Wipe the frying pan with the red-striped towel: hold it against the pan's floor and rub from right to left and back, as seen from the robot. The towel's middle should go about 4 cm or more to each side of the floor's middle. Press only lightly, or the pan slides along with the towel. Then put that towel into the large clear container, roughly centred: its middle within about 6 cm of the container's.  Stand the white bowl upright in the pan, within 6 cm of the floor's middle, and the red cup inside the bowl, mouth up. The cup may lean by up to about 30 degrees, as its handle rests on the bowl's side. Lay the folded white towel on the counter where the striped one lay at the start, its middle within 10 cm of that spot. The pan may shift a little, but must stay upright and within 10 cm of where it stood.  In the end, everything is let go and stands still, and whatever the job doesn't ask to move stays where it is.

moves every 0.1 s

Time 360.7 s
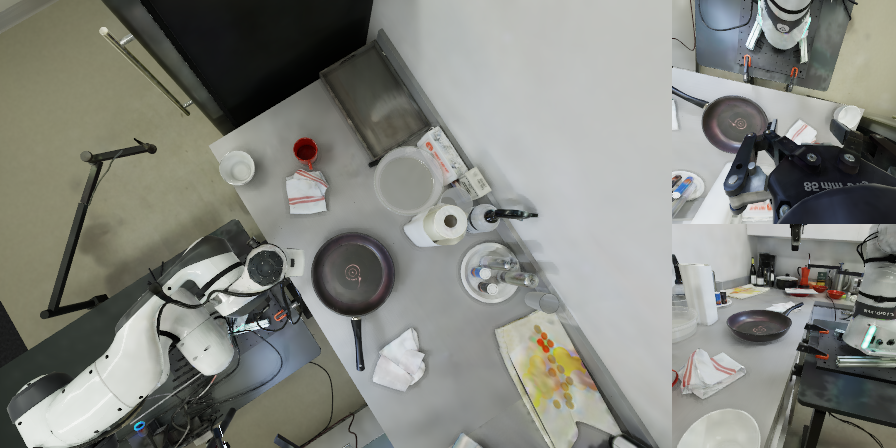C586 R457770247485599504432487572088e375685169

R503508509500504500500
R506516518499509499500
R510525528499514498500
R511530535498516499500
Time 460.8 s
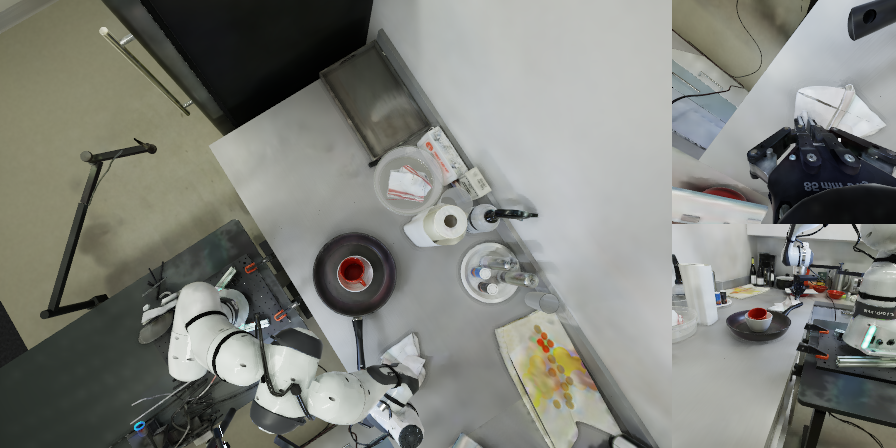C586 R555842126500600500530500596010e477707182

R489431498
R488433500
R487434499
R487427499
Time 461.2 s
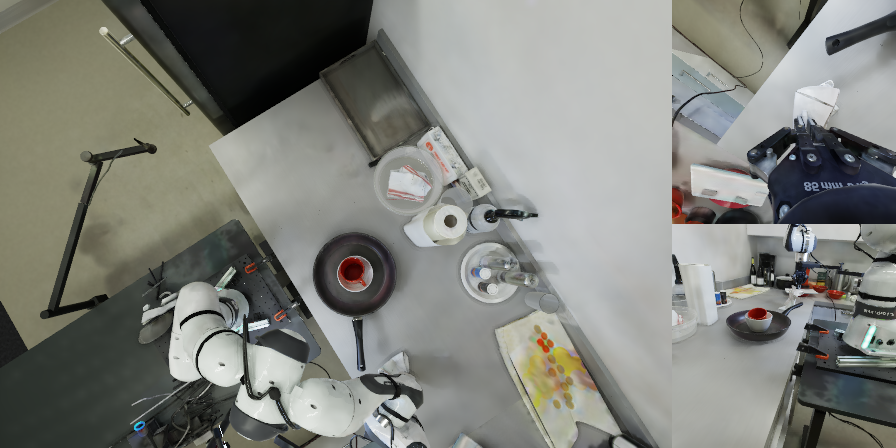C586 R554824125500600500530500596010e470697184

R488419500
R488414502
R488413503
R489414504
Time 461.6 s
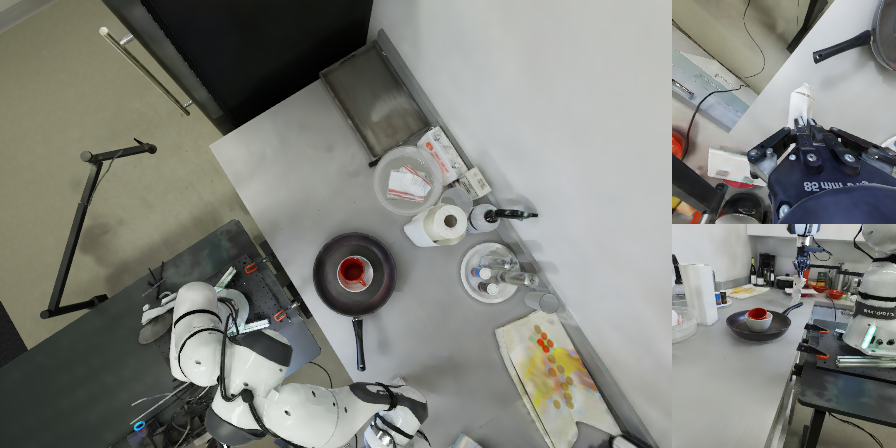C586 R553803126500600501530500596010e461689186

R490416504
R491424503
R492432501
R493452498
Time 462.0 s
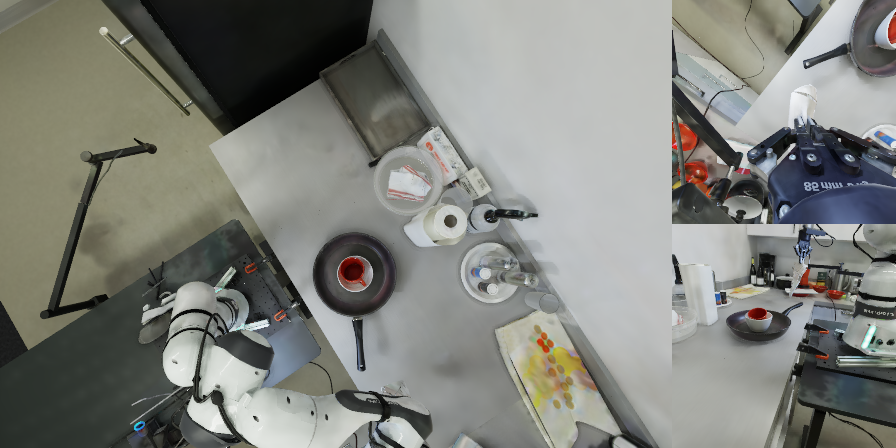C586 R552783128500600501529499596010e453683187

R494470496
R495483495
R495488494
R496489494
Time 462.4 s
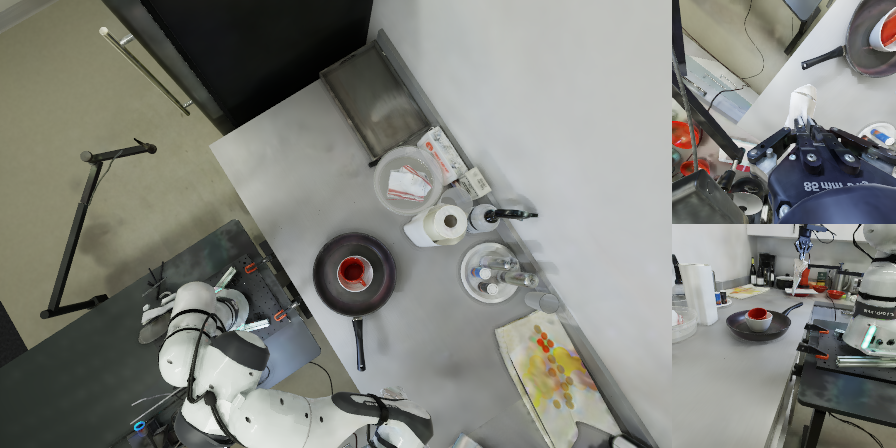C586 R551780128500600502530498595010e451682187

R496489494
R497489495
R498490498
R498493500
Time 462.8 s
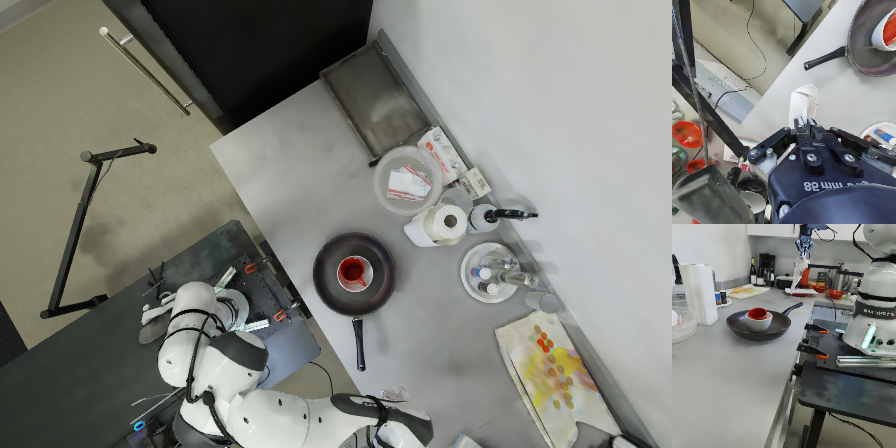C586 R550778127499600500531500595010e451681187

R499496501
hold
hold
R500502500
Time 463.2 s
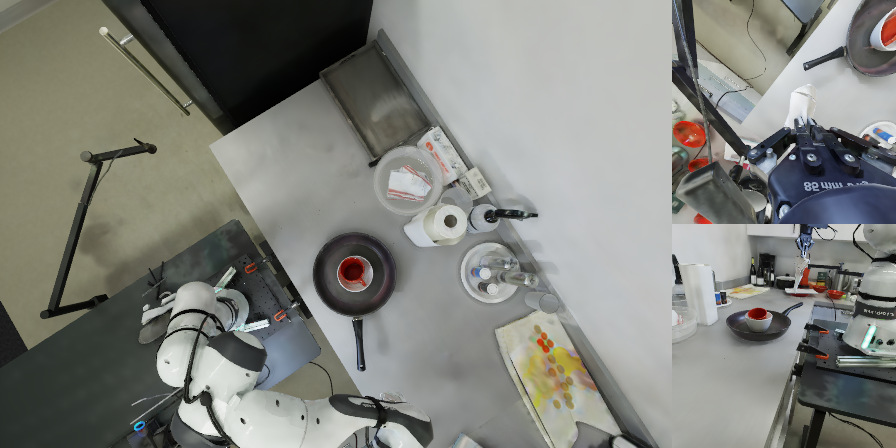C586 R550777127500600500531500595010e450681187

R500503500
R500502500
R500502500
R500502500
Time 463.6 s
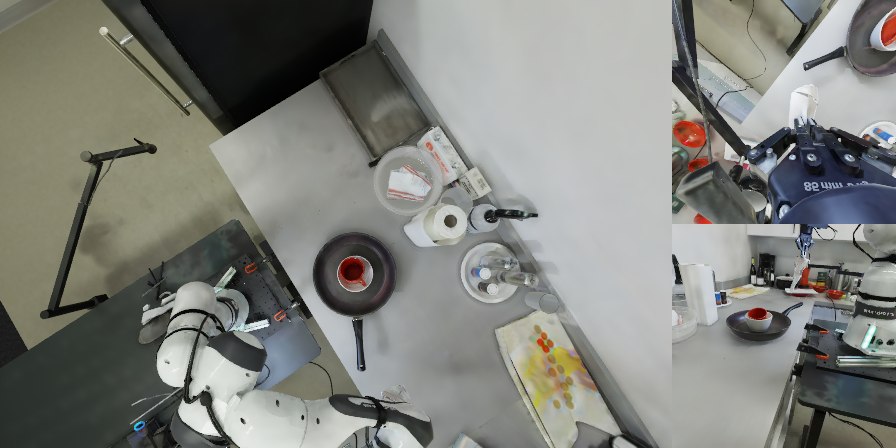C586 R550777127500600500531500595010e450681187

R500502500
R500502500
R500502500
hold
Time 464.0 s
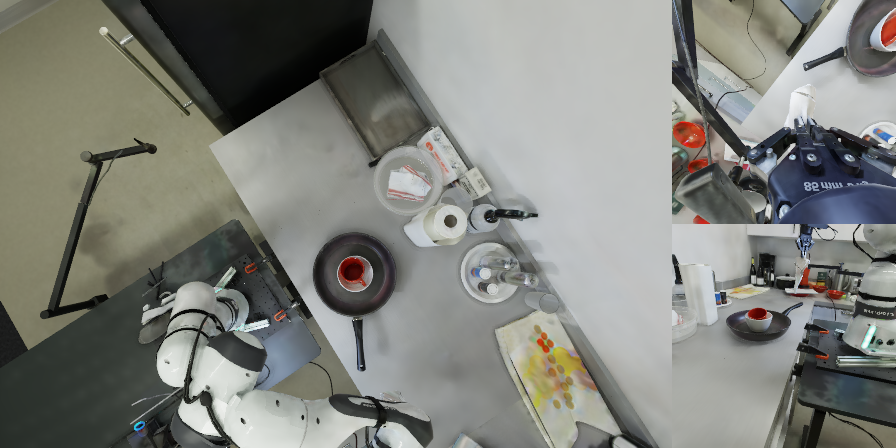C586 R550777127499600500531500595010e450681187

hold
hold
hold
hold
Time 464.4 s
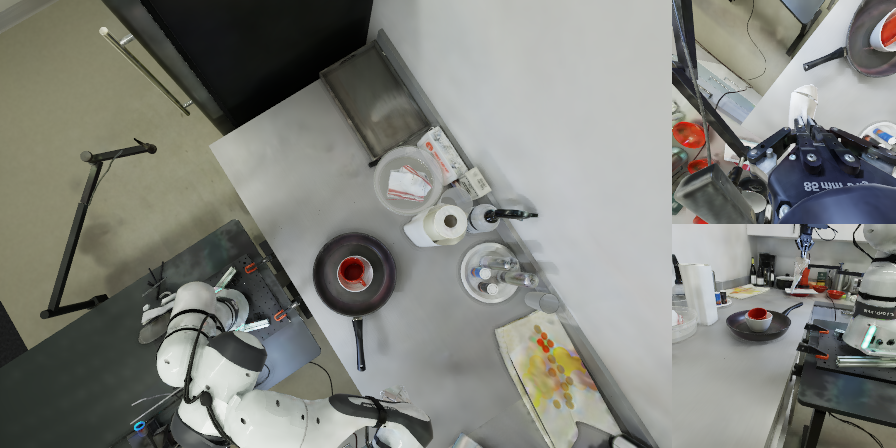C586 R550777127499600500531500595010e450681187

hold
hold
hold
hold
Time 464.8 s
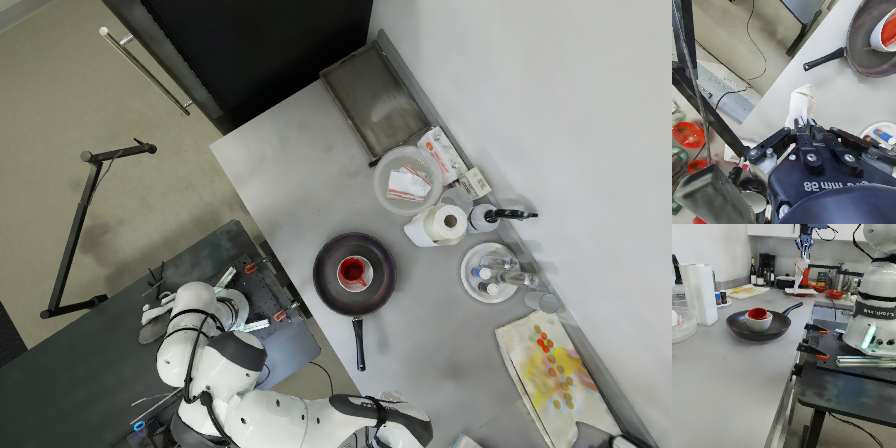C586 R550777127499600500531500595010e450681187

hold
hold
hold
hold
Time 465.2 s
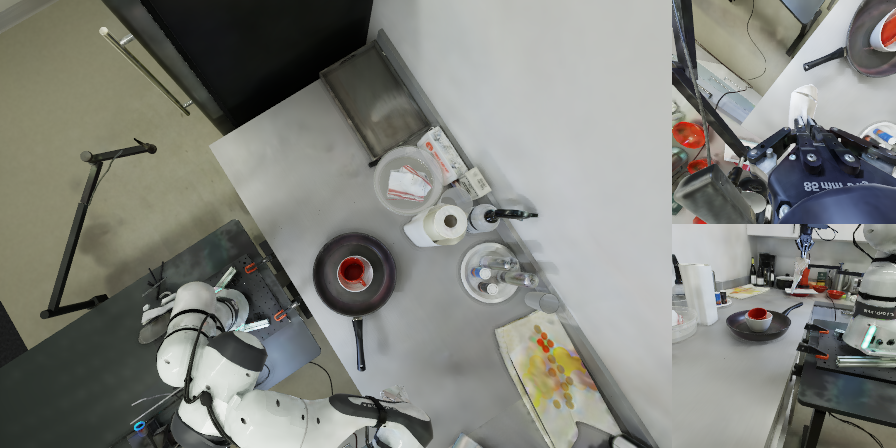C586 R550777127499600500531500595010e450681187

hold
hold
hold
hold
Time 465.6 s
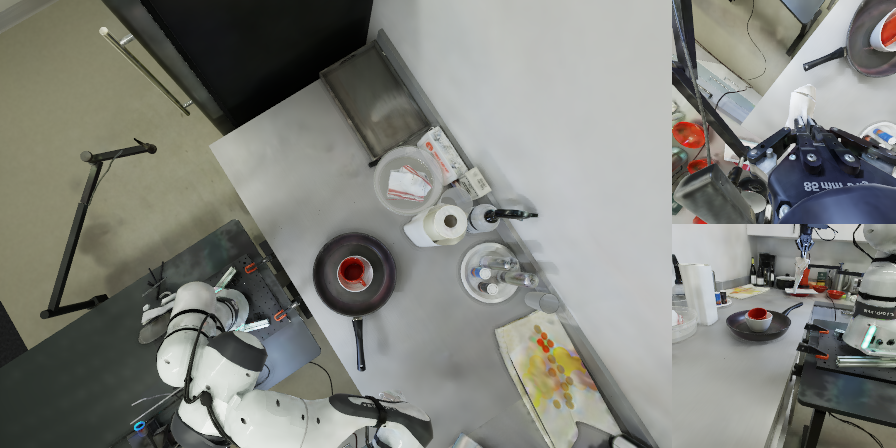C586 R550777127499600500531500595010e450681187

hold
hold
hold
hold
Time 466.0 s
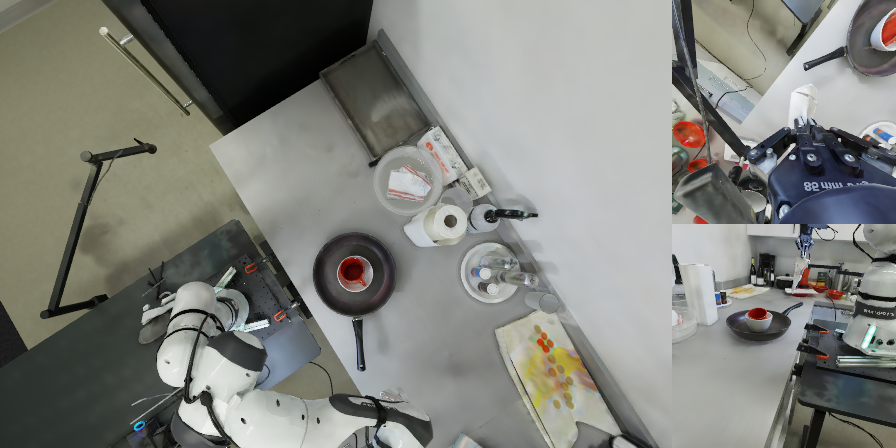C586 R550777127500600500531500595010e450681187

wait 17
R498499513500501500491
R495497525500503500491
R492495539500505500491
R488493548500507499491
R484491553500508499491
